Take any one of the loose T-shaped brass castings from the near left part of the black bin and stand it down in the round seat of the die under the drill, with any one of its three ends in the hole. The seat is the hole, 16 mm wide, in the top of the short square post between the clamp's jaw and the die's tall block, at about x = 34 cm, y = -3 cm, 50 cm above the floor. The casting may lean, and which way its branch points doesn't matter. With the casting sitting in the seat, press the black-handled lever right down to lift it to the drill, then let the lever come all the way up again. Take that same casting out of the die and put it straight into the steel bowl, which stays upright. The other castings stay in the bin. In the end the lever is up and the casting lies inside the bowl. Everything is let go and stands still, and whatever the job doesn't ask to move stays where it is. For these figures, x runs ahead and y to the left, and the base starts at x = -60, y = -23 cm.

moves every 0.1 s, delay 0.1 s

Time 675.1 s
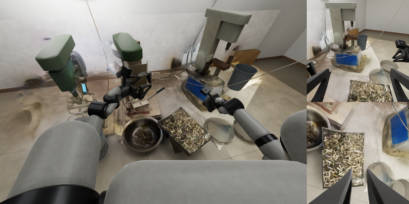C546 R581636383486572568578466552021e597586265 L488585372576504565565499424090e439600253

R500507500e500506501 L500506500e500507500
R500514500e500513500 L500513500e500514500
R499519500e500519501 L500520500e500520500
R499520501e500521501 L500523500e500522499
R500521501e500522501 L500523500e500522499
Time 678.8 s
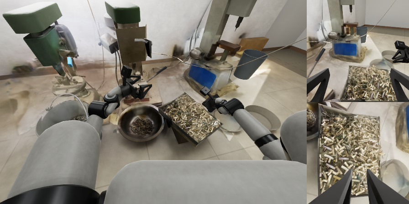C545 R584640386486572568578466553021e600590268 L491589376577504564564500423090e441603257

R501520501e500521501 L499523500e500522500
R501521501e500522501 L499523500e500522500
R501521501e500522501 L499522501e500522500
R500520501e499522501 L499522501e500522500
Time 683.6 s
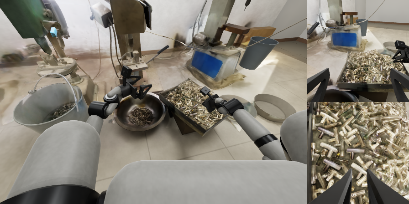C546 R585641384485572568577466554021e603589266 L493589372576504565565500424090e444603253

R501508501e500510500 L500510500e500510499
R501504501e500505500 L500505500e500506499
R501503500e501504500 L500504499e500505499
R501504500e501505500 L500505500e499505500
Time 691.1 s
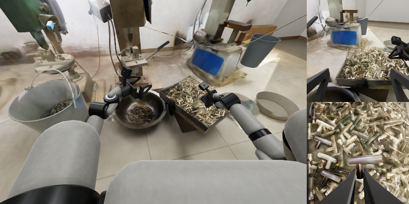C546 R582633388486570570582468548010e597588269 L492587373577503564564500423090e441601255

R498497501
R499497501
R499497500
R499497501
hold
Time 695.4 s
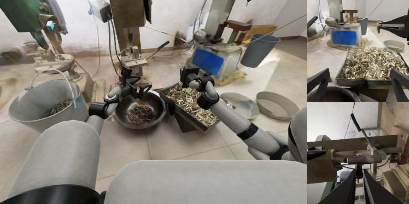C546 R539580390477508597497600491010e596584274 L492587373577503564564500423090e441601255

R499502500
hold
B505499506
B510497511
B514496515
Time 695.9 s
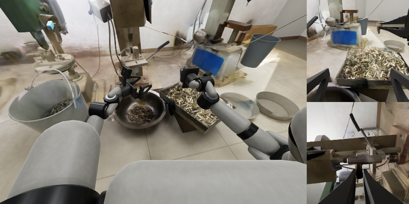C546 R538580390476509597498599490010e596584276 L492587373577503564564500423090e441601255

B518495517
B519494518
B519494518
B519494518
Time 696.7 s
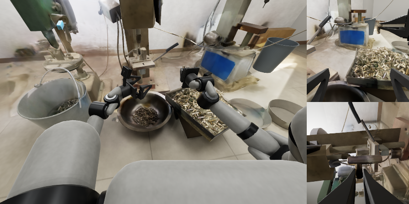C546 R539584389475509597498599490010e597588274 L492591372576503565565500424090e443605253

B519493518
B519493518
B519494518
B519494518
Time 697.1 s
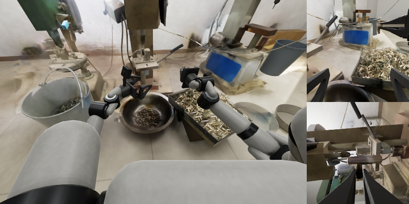C546 R533581393475509596498599490010e593586278 L487589375576503565565500424090e439603256

B518494518
B518494518
B518494518
B519494518
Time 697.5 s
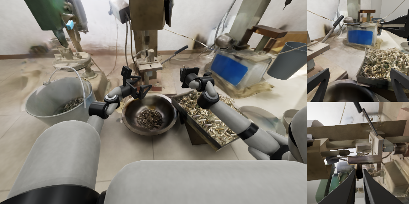C546 R538581391474509596498599490010e598585277 L492588373575503566566500424090e444602254

B519493518
B519493518
B519493518
B519494518
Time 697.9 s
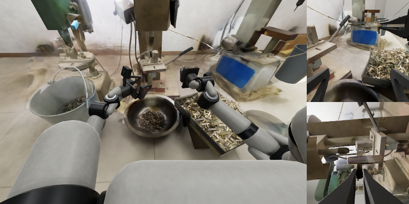C546 R538580391474509596498599490010e599584277 L492587373575503566566500425090e445601253

B519494518
B519494518
B519493518
B519493518
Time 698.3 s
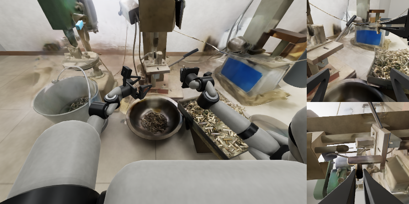C546 R536579390475509596498599490010e595584275 L489587372576503565565500424090e440601253

B518493518
B518494518
B518494518
B519494518
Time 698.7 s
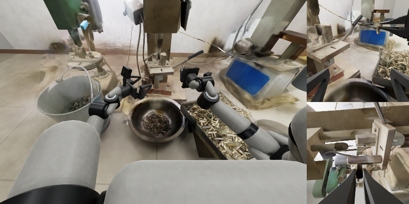C546 R536580390474509596498599490010e596585276 L490587372575503566566500425090e442601252

B519493518
B519493518
B519493518
B519494518
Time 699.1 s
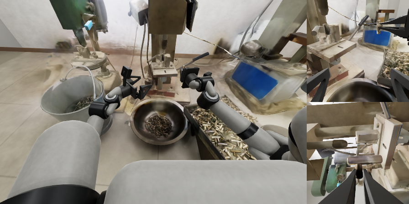C546 R537581391475509596498599490010e596585277 L490588374576503565565500424090e442602254

B518494518
B518494518
B518494518
B519494518
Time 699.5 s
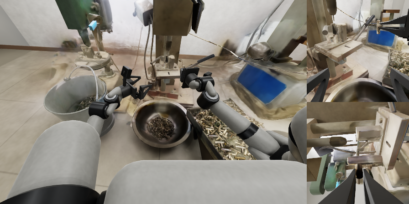C547 R533585389475509596498599490010e592589275 L487592372576503565565500424090e438606253

B519494517
B519494517
B519494517
B519495518
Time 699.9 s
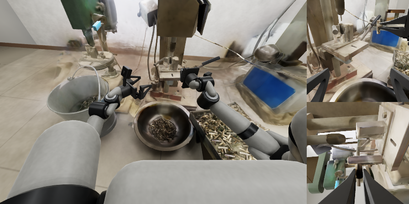C546 R537581390475509596498599490010e597585276 L491588372576503565565500424090e443602253

B519495518
B519495518
B519495518
B519495518
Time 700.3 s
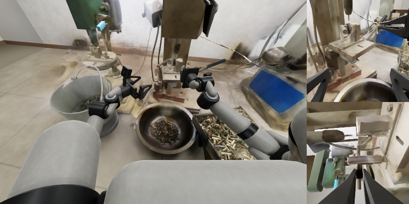C546 R537580388475509596498599490010e596585273 L491587370576503565565500424090e442601251

B520495518
B520495518
B520495518
B519495518
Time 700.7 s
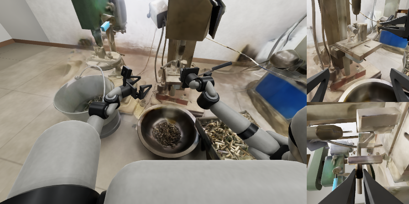C546 R537582390474509596498599490010e598586276 L491589372575503566566500425090e444603252

B519495518
B519496518
B519496518
B515497513
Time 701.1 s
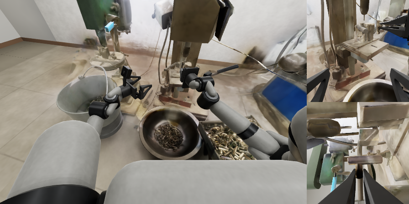C546 R536580391473509596498599490010e597585277 L490587373575503566566500425090e443601253

B510498507
B505499503
hold
hold
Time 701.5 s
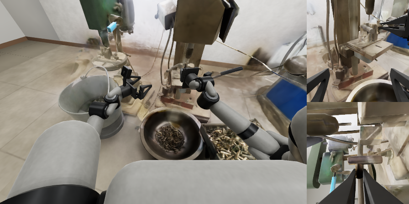C546 R538578388476509597498599490010e595582273 L491585372577503564564500423090e441599253

hold
R502501505501500501491 L505501501500499500500
R505501511501501502491 L510501502500498499500
R509500520504502502491 L522502504501496499500
R512497527506503503491e494497511 L531501506501494498500
R510497523505502503491e494498511 L537499507502493498500
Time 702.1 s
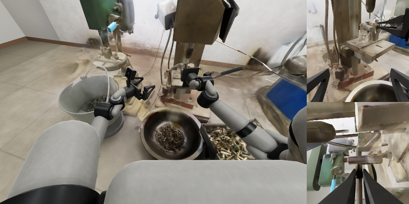C546 R541579395478506597495600492010e594582275 L499588372574503568568498426090e445600254

R508496518504502502491 L535497509502492498500
R503496510503501502491 L534498509502492498500
R501497505 L533499509502492498500
R501496502 L524500507501494498500e512502509
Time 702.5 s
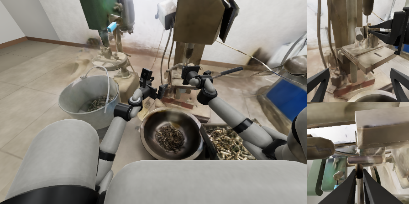C546 R542579399479504598493600494010e592582277 L514587375566500575575499434090e452603257

R502496502 L515498505501497499500e507500507
R502497502 L504498504
R502497502 L502499502
R501499501
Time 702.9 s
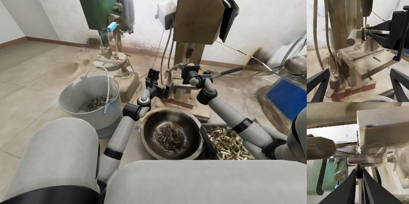C546 R542579399479503598493600495010e592582277 L517587376564499576576499436090e455603258

hold
hold
hold
hold
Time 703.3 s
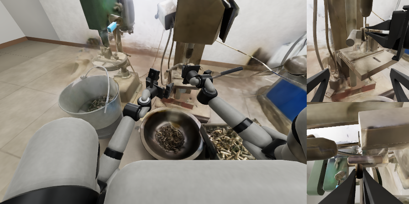C546 R542578399479503598493600496010e592582277 L518587376564499577577499436090e455603259

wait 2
R501501502501500499491
R502500504
R504500506502500499491
R504499508503500499491
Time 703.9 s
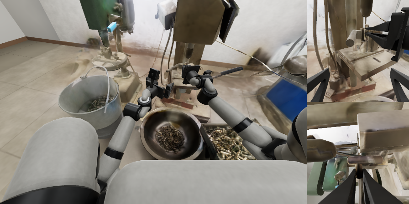C546 R543578400479501598494600497010e592582278 L518587376564499577577499436090e455603259

R504503507
R503505505e493507500
R503503505e492508500
R503505505
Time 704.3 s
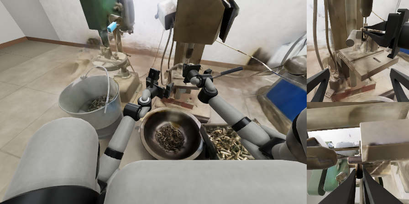C546 R545578403479498598493600501010e591582279 L518587376564499577577499436090e455603259

R502508504
R503505503
R502502502
hold
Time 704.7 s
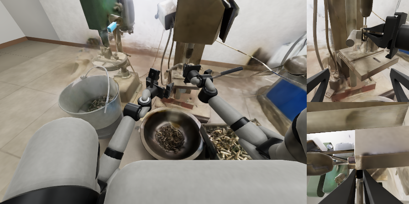C546 R546580404479500598494600499010e590583279 L518587376564499577577499436090e455603259

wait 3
R500503499
R500505499
R500507499
R500509499
R499509499e494508497
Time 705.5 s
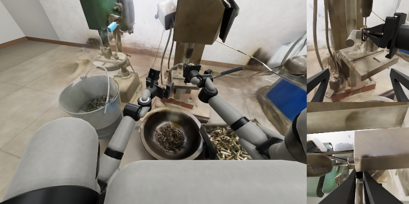C546 R546581405479500598494600499010e589583279 L518587376564499577577499436090e455603259

R499507499e493509496
R499507499
R500508499
R500506499
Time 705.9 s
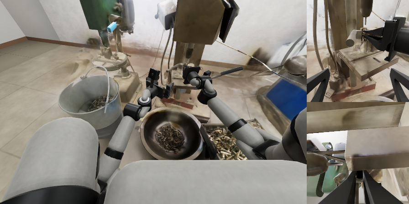C546 R546583405479499598494600499010e588585278 L518587376564499577577499436090e455603259

R500504499
R500503499
R500503499
R500502499
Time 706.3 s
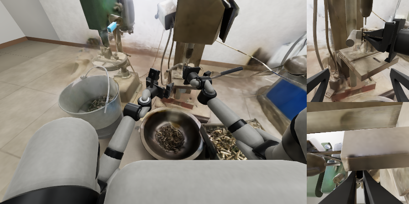C546 R546583404479500598494600499010e588585278 L518587376564499577577499436090e455603259

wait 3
R500502500
R500504500
R499504499
R499505499
R499504500
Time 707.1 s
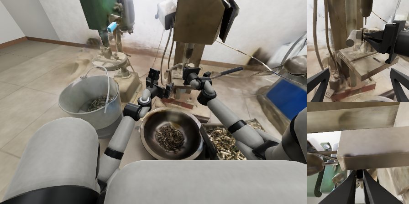C546 R546584404479500598494600499010e588586278 L518587376564499577577499436090e455603259

R500503500
R499502500501500500514
R499501500501500500513
R499501500501500500511
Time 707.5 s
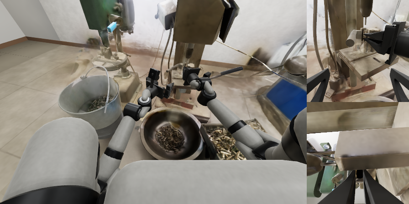C546 R546584404479500598494600499020e588586278 L518587376564499577577499436090e455603259

R499502500
R499502500
R499502500
hold
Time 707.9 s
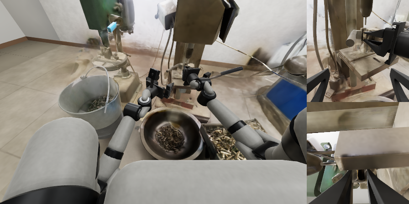C546 R546585404479499598494600500021e588586277 L518587376564499577577499436090e455603259

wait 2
R501501494
R503501488
R505502480
R508500477
R518498476500502499500
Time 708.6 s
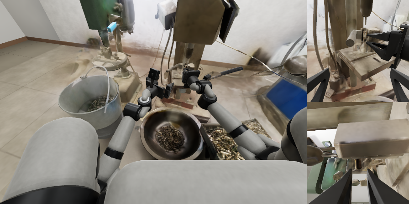C546 R546585398479498598493600500021e590588272 L518587376564499577577499436090e455603259

R528497475501504499500
R541491479503507499479e515504473
R548487483504509499479
R556479489505511499492
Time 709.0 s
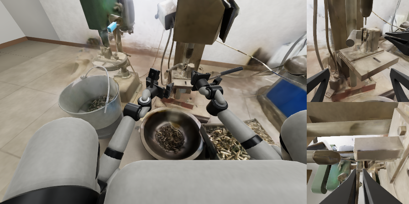C546 R561581390487494599496600506000e596589263 L518587376564499577577499436090e455603259

R558472492507511499500
R560470495508512498500
R560471495508512499500
R554480501507510500500e495507497
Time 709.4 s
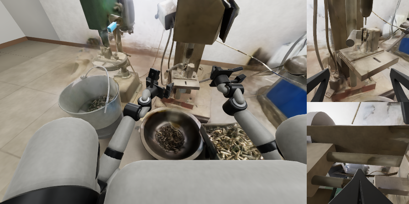C546 R585569388504483598500599517000e599588258 L518587376564499577577499436090e455603259

R549486507506508499500e490508505
R544496516505507500500
R544498520505507499500
R537496518505506499500
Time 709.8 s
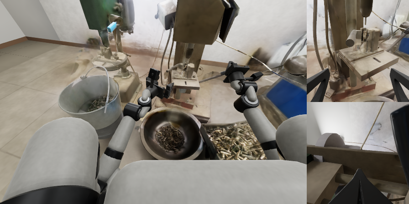C546 R604567392513476596504597524000e597590260 L518587376564499577577499436090e455603259

R531497513504504500500e486505516
R521506506e482511510
R517516502
R513521500
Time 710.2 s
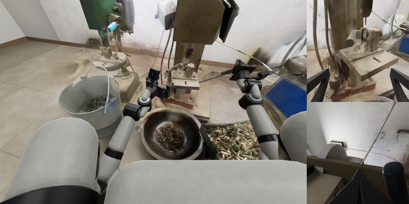C546 R613569396516472595505596527000e594590264 L518587376564499577577499436090e455603259

R515521498
R516525498e489509501
R521537498496502501500e486510502
R522544498494504503500
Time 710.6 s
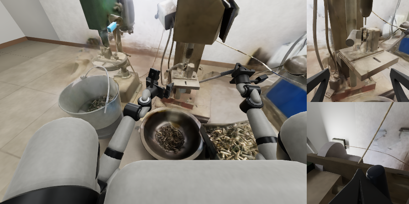C546 R616576396514470594506595530000e592592264 L518587376564499577577499436090e455603259

R518542499494503502500
R515542499494502501500
R514544499493502501500
R510541499493501501500e493504504
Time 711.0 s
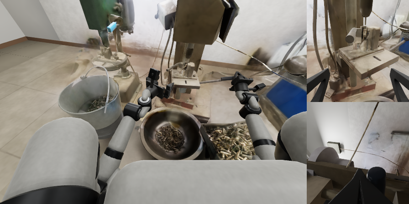C546 R621588396516474595505596526000e590593265 L518587376564499577577499436090e455603259

R508542500493501501500e491504505
R505537500494501502500
R505533499494502502500
R503525499495501501500
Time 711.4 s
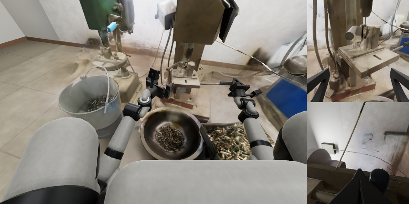C546 R623598396517477596504597522000e588593267 L518587376564499577577499436090e455603259

R502525500495501501500
R501524500495501501500
R501523500495501501500
R501517499496501500500
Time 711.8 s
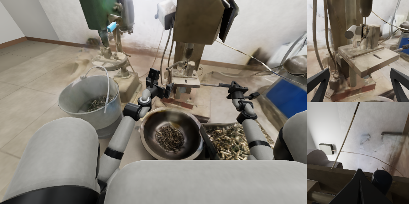C546 R623602396517479596504598521000e588593267 L518587376564499577577499436090e455603259

R501514499496501500500
R501514499496501501500
R501514499496500501500
R501513499496501501500
R501514499496501501500
R501514499496501501500
R501514499496501501500
R501514499496501501500
R501514499496501501500
R501514499496501501500
R501514499496501501500
R501514499496501501500
R502507499497501501500
R502500499
